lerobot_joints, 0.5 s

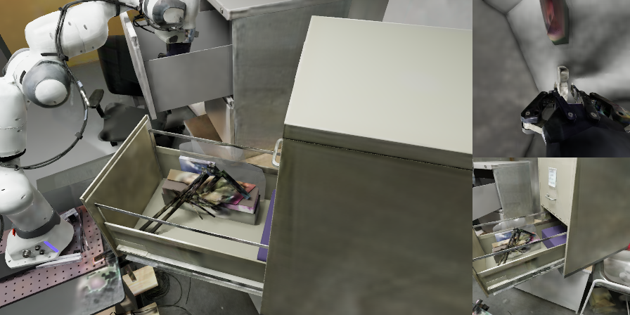R joints 19 27 -3 -63 10 76 131, 585 220 416, -26 8 -96, 88 -39 -27, 40. Camera 391 -798 1022, 28 64 -71, 91 -41 -1
{"j1.pos": 19.0, "j2.pos": 26.5, "j3.pos": -3.2, "j4.pos": -63.4, "j5.pos": 10.0, "j6.pos": 76.5, "j7.pos": 130.8, "grip.pos": 45}

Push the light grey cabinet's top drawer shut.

{"j1.pos": 18.8, "j2.pos": 26.1, "j3.pos": -3.0, "j4.pos": -53.0, "j5.pos": 7.8, "j6.pos": 73.4, "j7.pos": 126.4, "grip.pos": 39}
